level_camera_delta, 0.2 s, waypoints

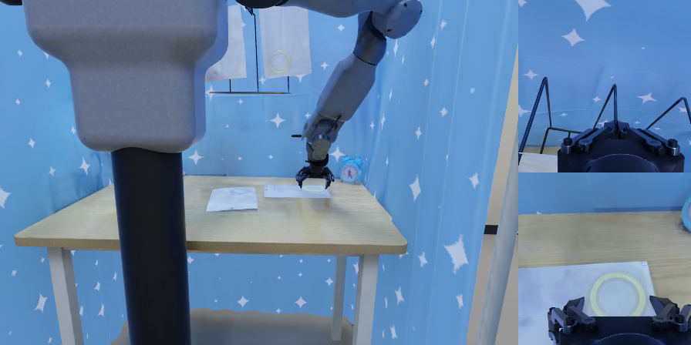R 206 329 1156, 5 77 64, 100 -1 -8, 89. L -27 -296 1227, 32 73 60, 95 -27 -17, 5. Camera 339, 0 23 97, 100 0 0

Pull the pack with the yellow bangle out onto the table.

R500500500501500500468 L500500500500500500495
